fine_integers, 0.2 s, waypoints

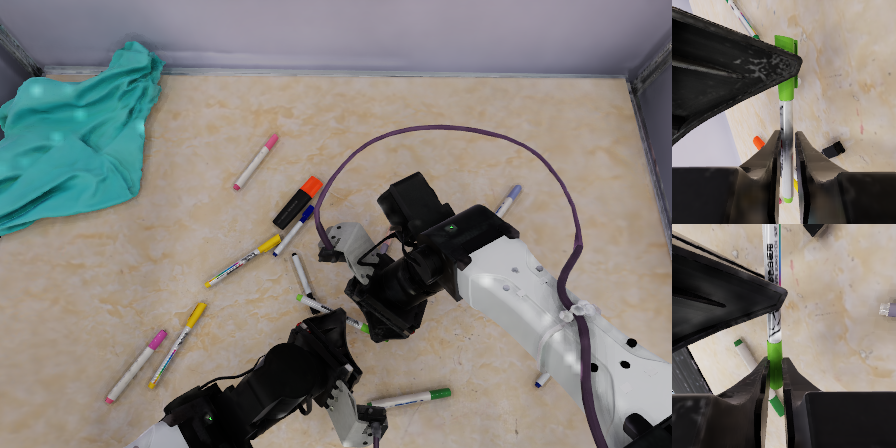R 264 -68 78, -21 54 -82, 83 -35 -44, 11. L 272 -17 80, 49 -68 -55, -53 27 -80, 9. Camera 163 -17 747, 36 1 -93, 1 -100 -1
26414,-6780,7833,-21783,-12947,-1366,1063,27237,-1742,7959,-11463,23629,-13936,889

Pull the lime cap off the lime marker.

25988,-8141,8124,-22172,-12809,-1123,0,27580,-1535,8047,-11532,23387,-13880,0
